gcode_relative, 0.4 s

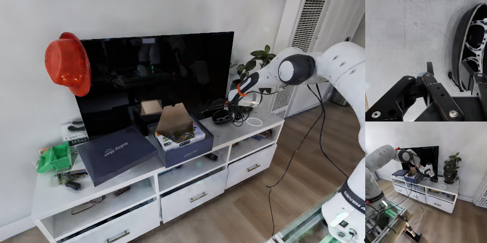R 756 -207 75, 30 -1 -95, 95 1 30, 41. Camera -36 621 743, 74 -40 -54, -47 -88 1

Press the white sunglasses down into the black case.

G91 G1 X0.6 Y0.2 Z-26.2 A-0.2 B0.3 C0.0 S40.7
